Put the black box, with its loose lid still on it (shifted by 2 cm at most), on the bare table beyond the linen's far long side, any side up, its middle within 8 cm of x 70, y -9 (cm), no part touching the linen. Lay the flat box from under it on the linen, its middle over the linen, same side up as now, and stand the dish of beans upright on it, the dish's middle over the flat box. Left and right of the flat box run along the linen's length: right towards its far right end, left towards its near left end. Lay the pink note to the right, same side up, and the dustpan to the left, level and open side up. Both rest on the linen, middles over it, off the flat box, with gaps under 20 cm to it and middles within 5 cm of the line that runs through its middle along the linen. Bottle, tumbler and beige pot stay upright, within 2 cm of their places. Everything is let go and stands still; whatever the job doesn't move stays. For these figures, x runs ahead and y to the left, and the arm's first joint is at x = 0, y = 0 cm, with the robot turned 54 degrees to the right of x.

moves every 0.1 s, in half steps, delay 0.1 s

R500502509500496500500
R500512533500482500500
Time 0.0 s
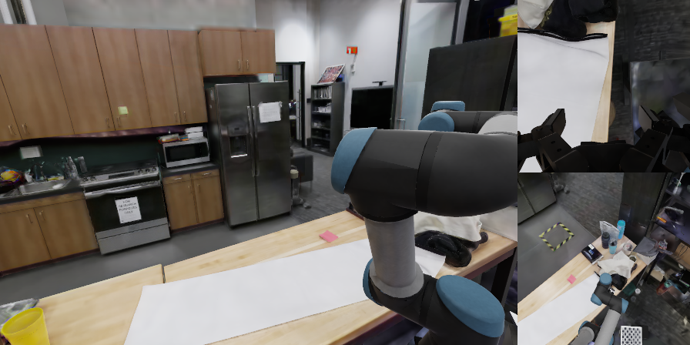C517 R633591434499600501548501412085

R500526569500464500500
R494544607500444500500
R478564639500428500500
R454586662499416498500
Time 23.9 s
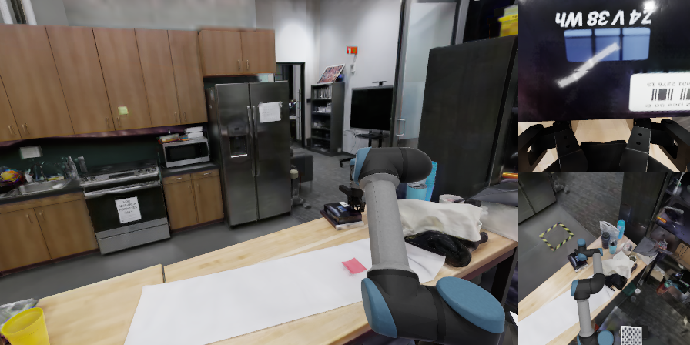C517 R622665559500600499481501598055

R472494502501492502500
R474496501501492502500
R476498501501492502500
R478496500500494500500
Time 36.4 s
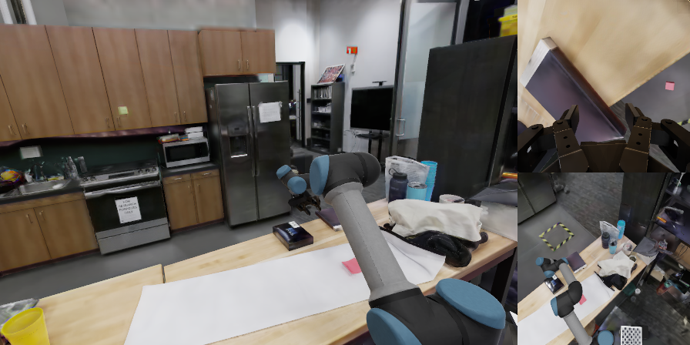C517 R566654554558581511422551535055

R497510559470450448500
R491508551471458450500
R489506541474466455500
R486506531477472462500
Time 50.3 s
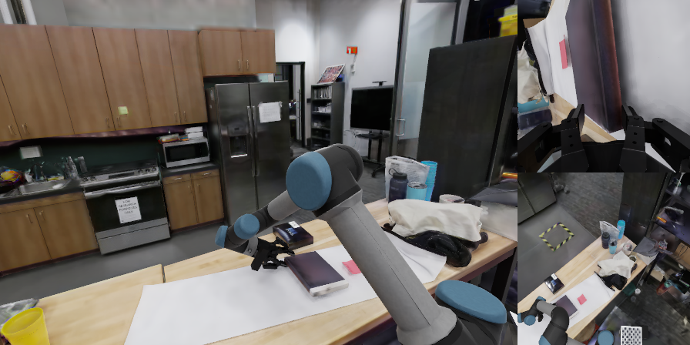C517 R521658462583554515447584490042

R488500497492500544508
R488500497492500544513
R485500496492500544506
R488486497493498532520
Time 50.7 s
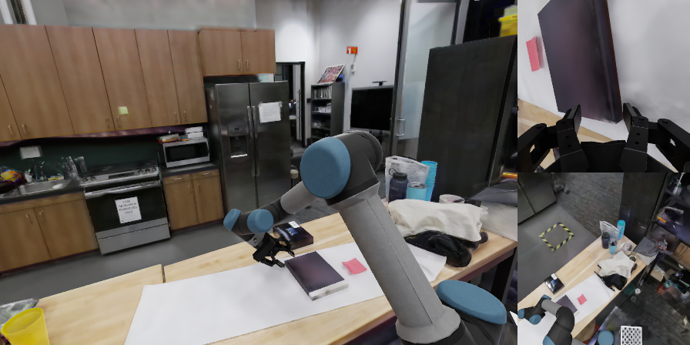C517 R519659461565575512426566486053

R490474498496498520515
R492464497499500512514
R492464497499500512500
R492464497497500512500
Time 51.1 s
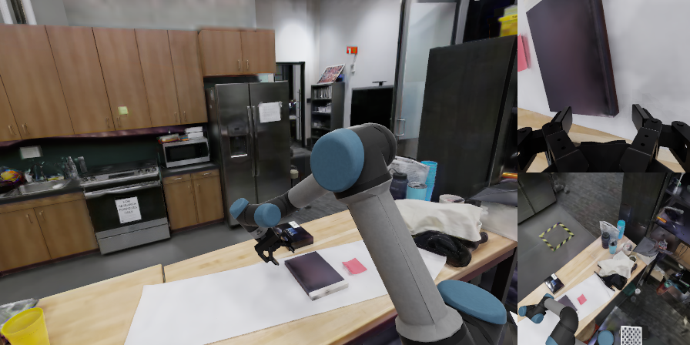C517 R517655461554583510418555485070

R493464499497500512500
R492464497499500512500
R492464497499500512500
R495478498499500507500
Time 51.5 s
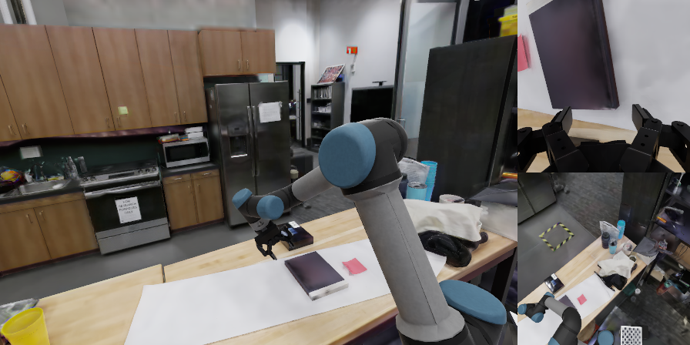C517 R516649461548587509414549484070

R499490498
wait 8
R503498505
R507496519498498501500
R517492540496498502500
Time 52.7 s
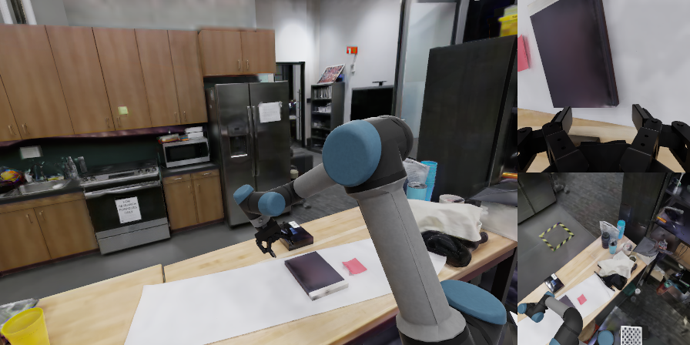C517 R516647461546588508413547484070

R529490564493498503500
R542488586491500504500
R558484605487500506500
R574480622486498509500
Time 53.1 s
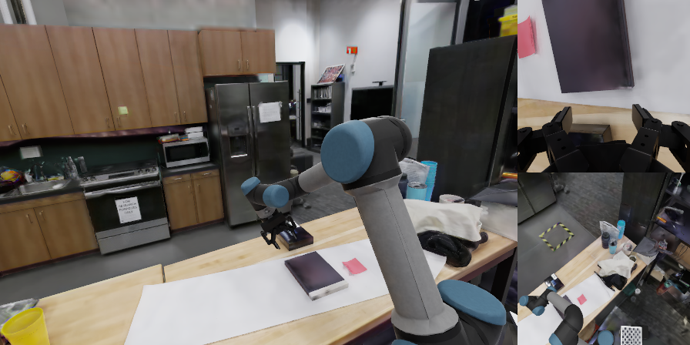C517 R521644473544590505412544481070

R594478635487496511500
R614476645487496511500
R638474653488496512500
R663470654487496515500
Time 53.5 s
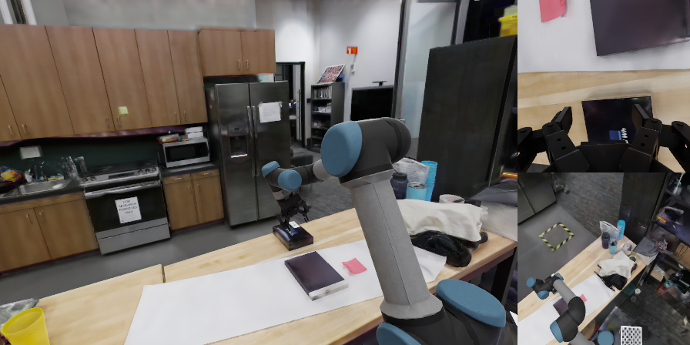C517 R539639497538593499410536476070

R689466653490494516500
R713462646490492516500
R737460636494492514500
R760460621494490516500
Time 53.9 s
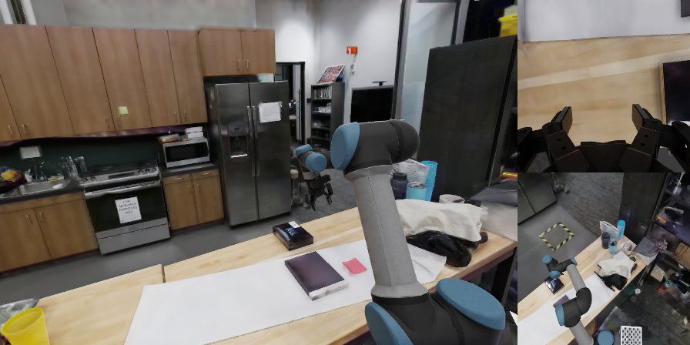C517 R574632525528596494408526471070

R782458601499490516500
R798456578501488515500
R694474542500494509500
R699472526501494506500
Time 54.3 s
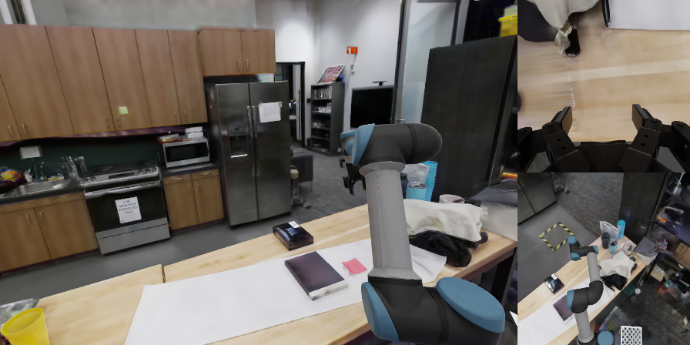C517 R624623542519598496408517465070

R733468509502492508500
R708472508503492507500
R706472489503492505500
R732468470506492504500
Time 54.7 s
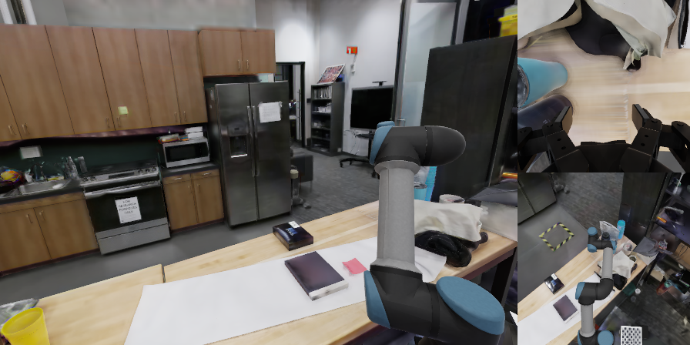C517 R660617544515599498409514461070

R706470471504492505500
R698474455505492502500
R718468437505490502500
R694474442504492500500
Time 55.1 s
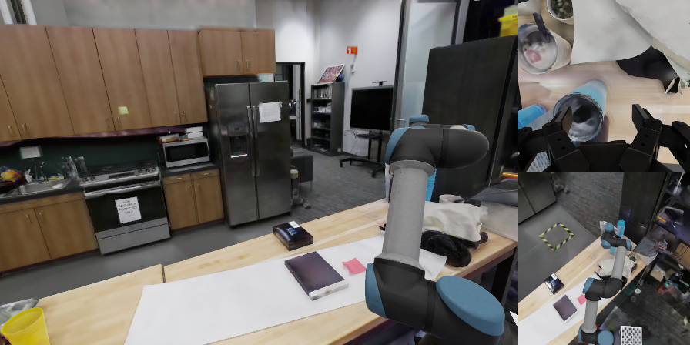C517 R698610537514599503411514457070

R681474428504492500500
R689474409504492498500
R750460368507490497500
R726464362505490496500
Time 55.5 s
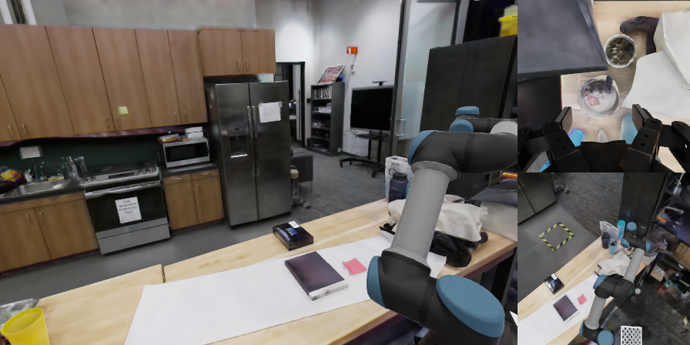C517 R736603522515599507413516453070

R700468359506492495500
R673472365505492496500
R646478374505492496500
R620480389502494495500
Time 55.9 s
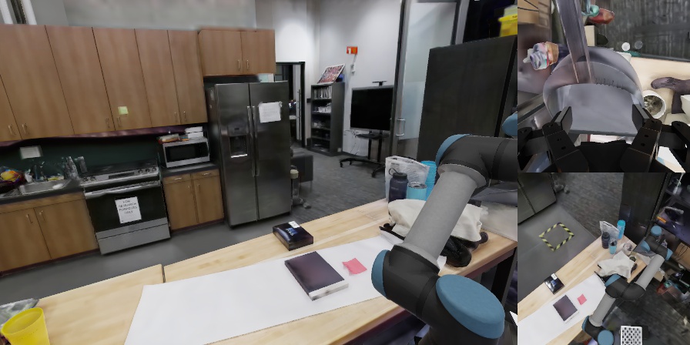C517 R771596497518598512417521449070

R592486406500494496500
R565492433
R538500459
R516506483
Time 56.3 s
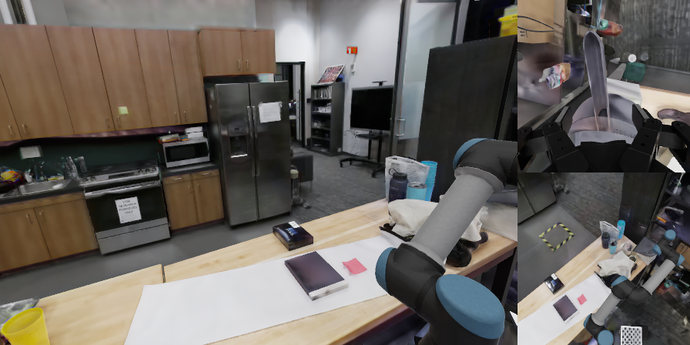C517 R787592481520597513419524446070

R505508497
R503508501
R503508501
R501510502
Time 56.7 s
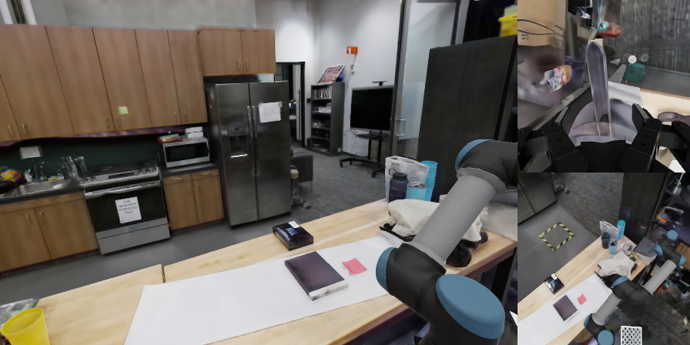C517 R788592479520597513419524446070

R501508502
R501506502
R501504502
hold
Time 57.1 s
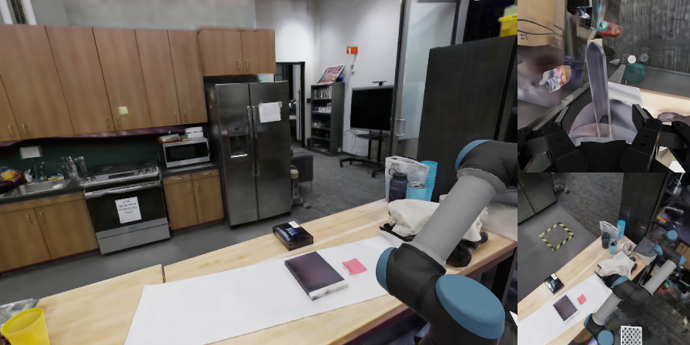C517 R789593479520597513419523446070

hold
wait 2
R499512503500500500492
R499524507498500501492
R500532509499500503492
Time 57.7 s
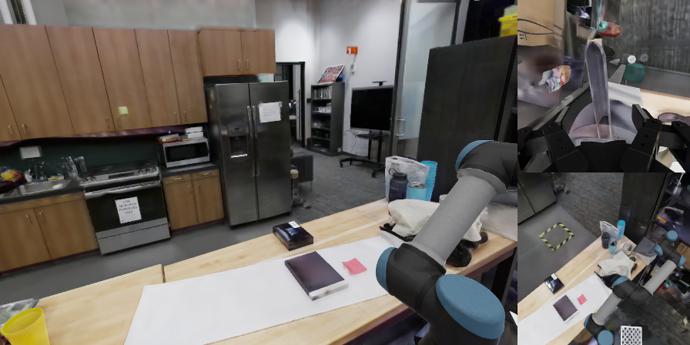C517 R789594480519597513419523446066

R501528511
R502528508499500503500
R501526506
R503526505497500504490
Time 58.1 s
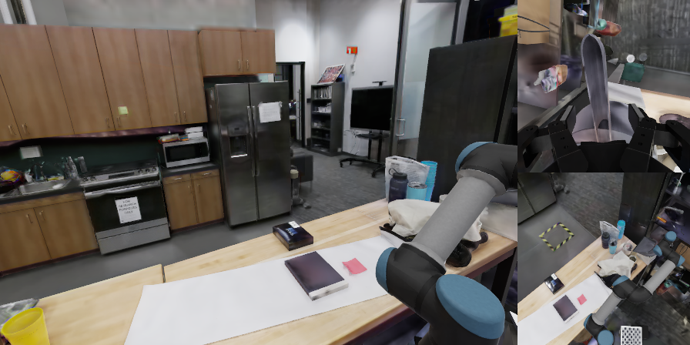C517 R789599481518598512419522446062

R502524504498500501490
R504522505500500500491
R502520504
R502514504
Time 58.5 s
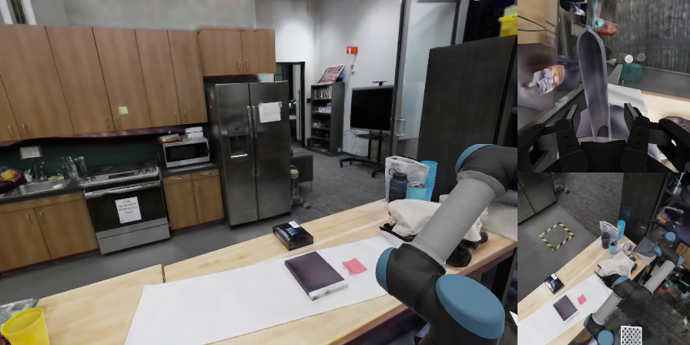C517 R790604482517598512419521446052

R501514502
R500510500
hold
hold
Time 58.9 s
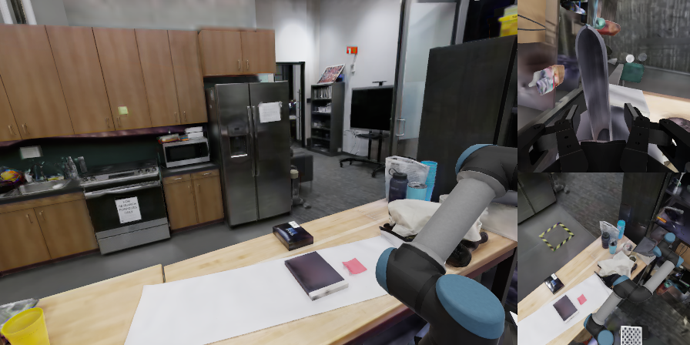C517 R790606482517598512419521446052

R500496500500500500460
R500496500500500500460
R500496500500500500460
R500500500500500500463
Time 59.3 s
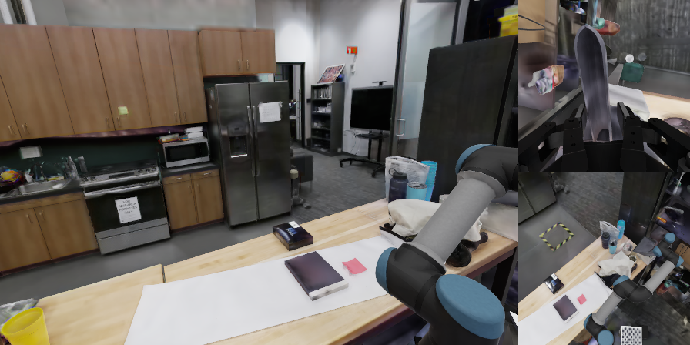C517 R790606482517598512419521446031

R500498500500500500476
R500498500500500500476
R500498500500500500476
hold
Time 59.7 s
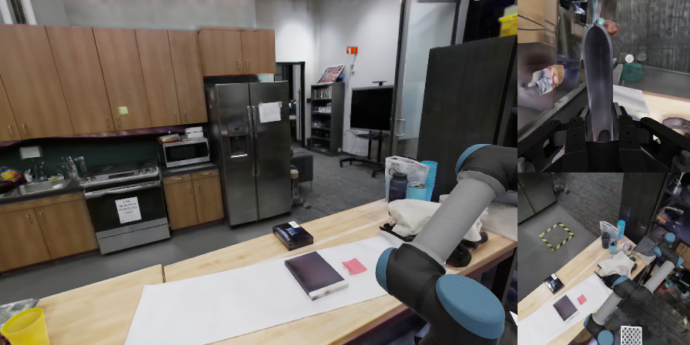C517 R790606482517598512419521446024

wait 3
R497488499
R496478497
R494468496
R496464495
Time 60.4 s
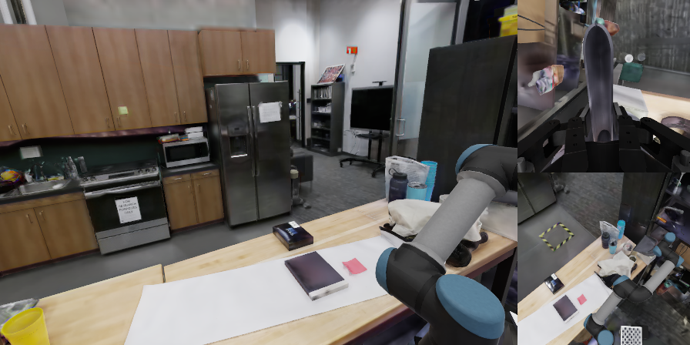C517 R789604482517598512418520446024

R496472497
R499482498
R499492498
R499492498
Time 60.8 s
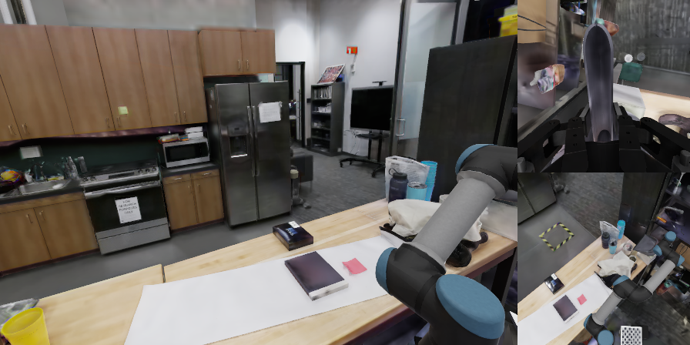C517 R789601482517598512418520446024

R500494500
hold
hold
hold
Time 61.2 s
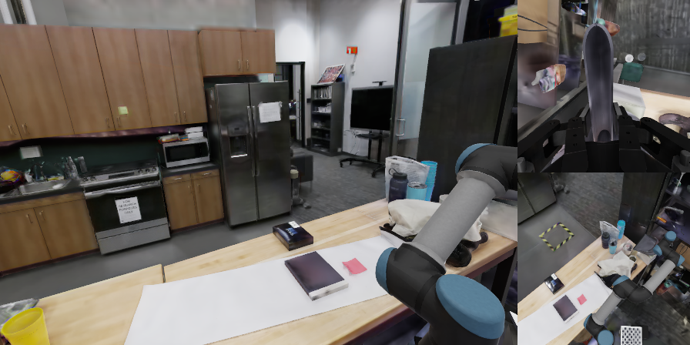C517 R789600482517598512419521446024

R472486511
R397446541497498504490
R297396572496498506490
R215364578494498510490
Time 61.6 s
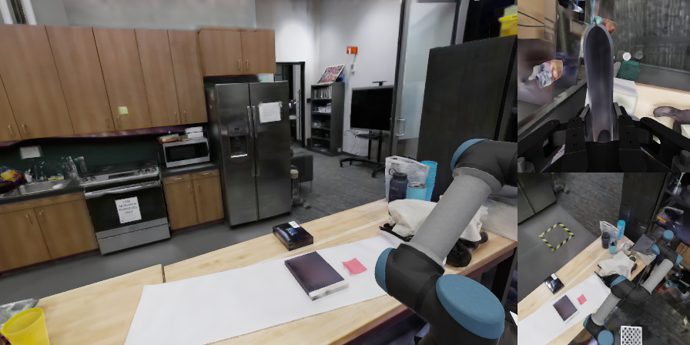C517 R778595486516598511419519445024

R296408547496500506490
R297418525495500504490
R305434510495500504490
R298434504495500504490
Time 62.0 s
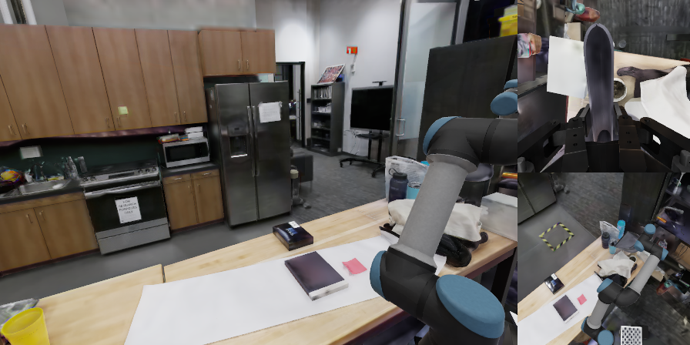C517 R738577494512599508418514444023

R404470500
R473494500
hold
hold
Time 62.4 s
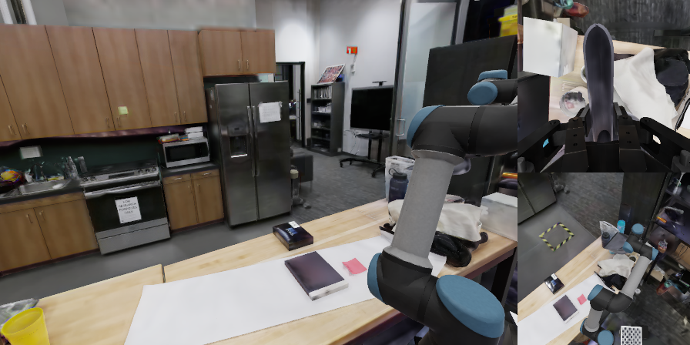C517 R719571494510599507418512444023

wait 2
R494502505
R477506516
R449512533
R420520550501502502490
R394524565500504504490
R367530573500506504490
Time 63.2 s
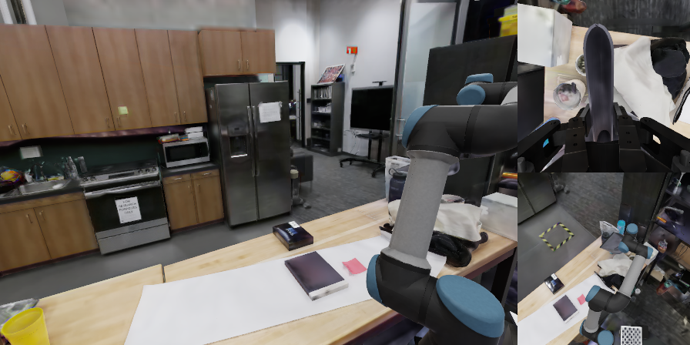C517 R709573501510599507417512445023

R338534578500506504490
R309544579499506503490
R287546574499506503490
R267550564499506503490
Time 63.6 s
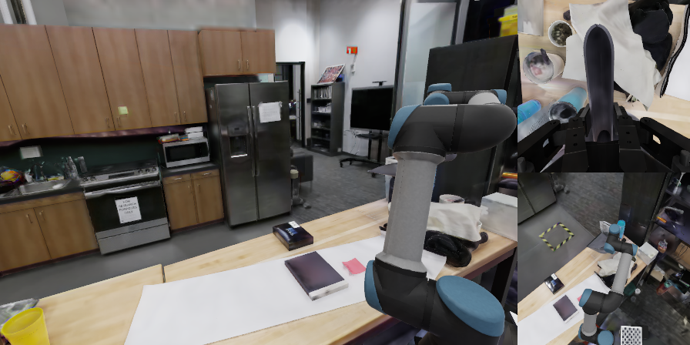C517 R679580515507600506415510448023

R248552549500508504490
R229556531497508504490
R220558509497508504490
R211560486496508502490
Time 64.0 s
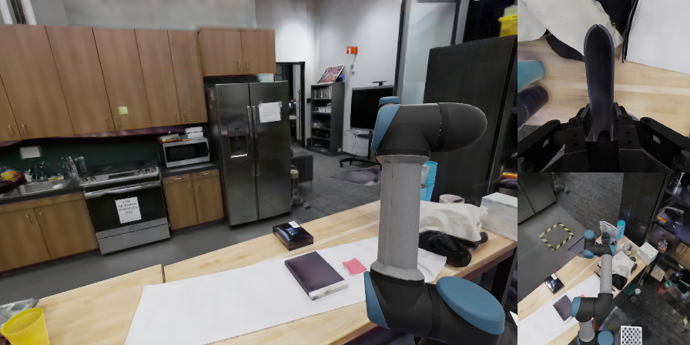C517 R633590523505600505413507452023

R210562460498510501490
R211562435497510499490
R219564407497510499490
R230564382497508499490
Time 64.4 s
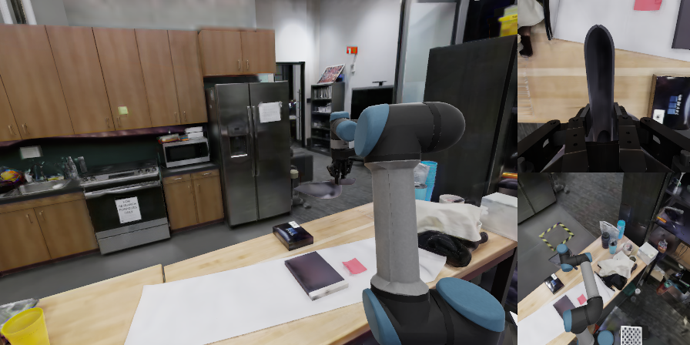C517 R581602515505600502410506457023

R248564360499510498490
R268562341499510498490
R289560326501510497490
R314558317500508496490
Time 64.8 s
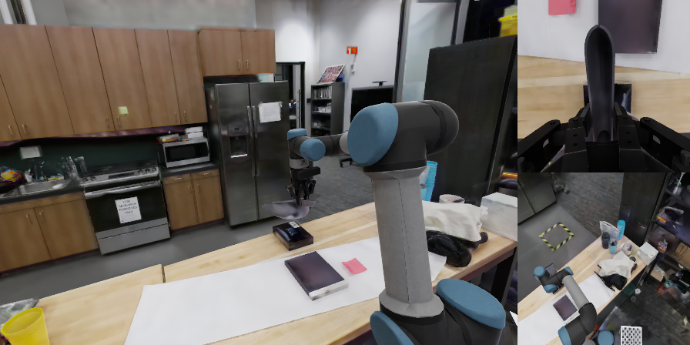C517 R535614489507600501407506463023

R338556312500508496490
R363554309500508496490
R387550312503508496490
R410546319503506496490
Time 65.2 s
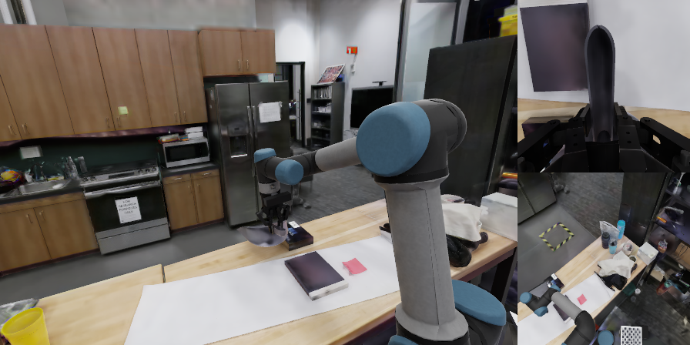C517 R506624455509600501406509467023

R429542330504506498490
R447536345502504499490
R463532364504504498490
R474526386503504496490
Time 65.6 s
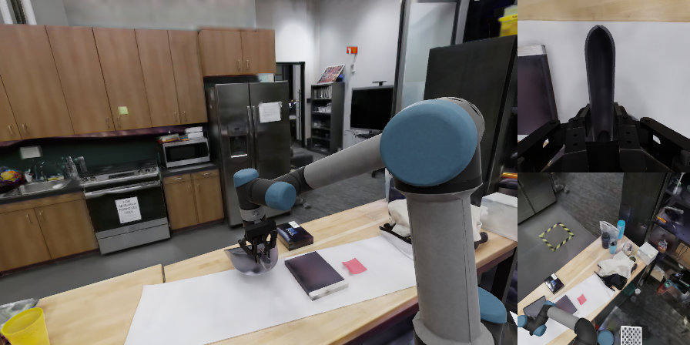C517 R494631425511599502405511471023

R482522409
R490514434
R496510460
R498504481
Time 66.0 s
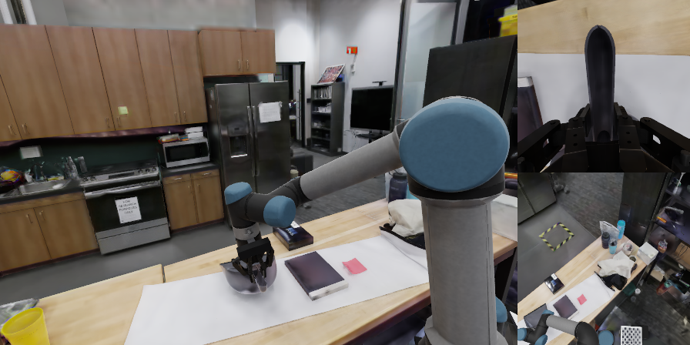C517 R491635409512599503405513472023

R499502494
R499500498
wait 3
R500512500
R500524500
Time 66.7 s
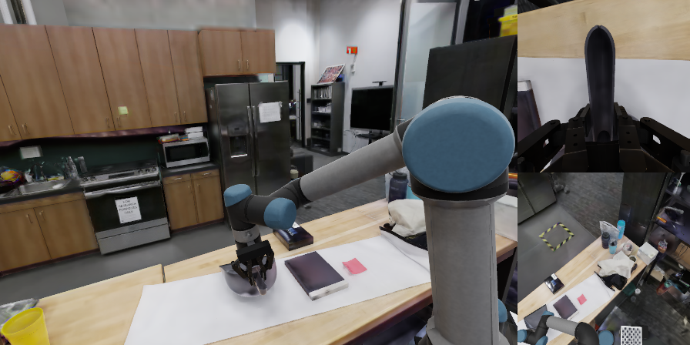C517 R490635408512599503405513473023

R500534500
R500528500
R500522500
R502520499
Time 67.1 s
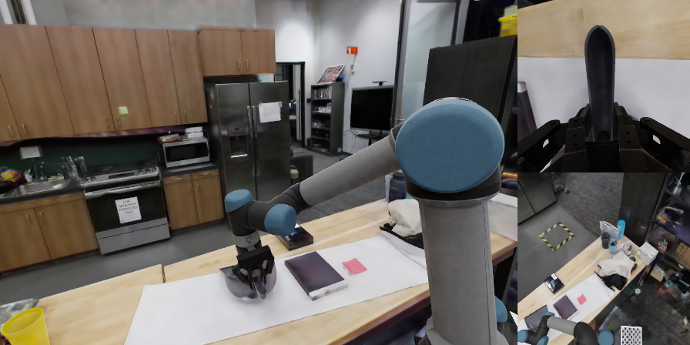C517 R490640408512599503405512473023

R502520499
R502518499
R502512499
R502508499
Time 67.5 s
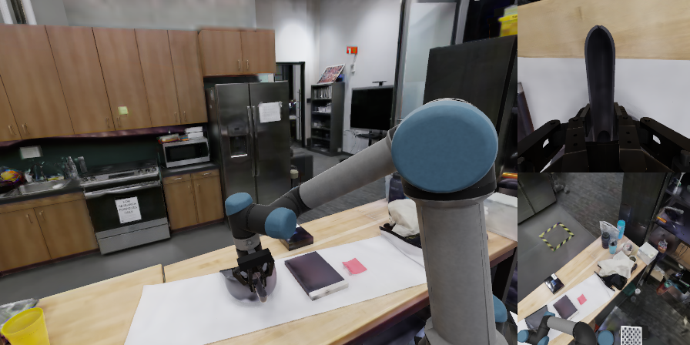C517 R490642408512599503405512473023

R502506499499502498523
R500506500500502500523
R500504500500502500522
R500502500500500500516
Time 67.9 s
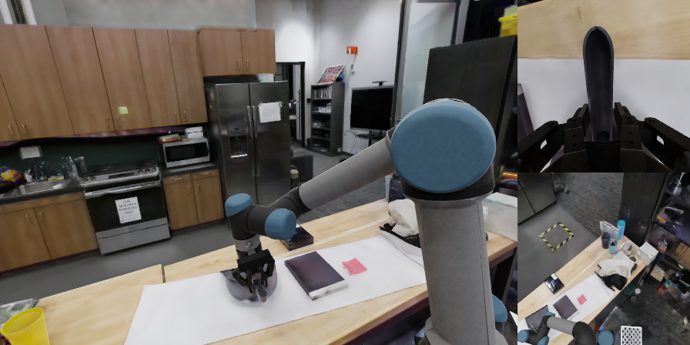C517 R490643408512599503404512473036

hold
hold
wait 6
R498488501
R497476499
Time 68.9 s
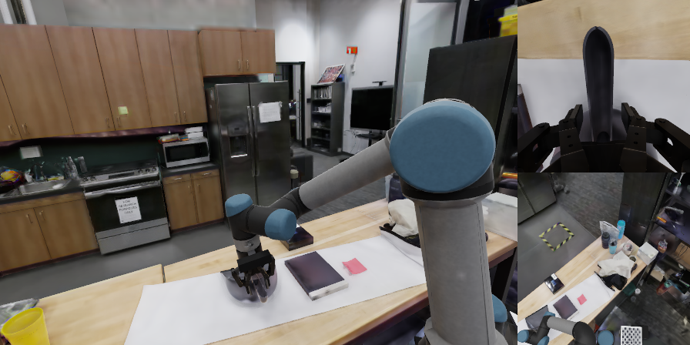C517 R490643408512599503404513473046

R496466500
R496466497
R495464498
R496464497
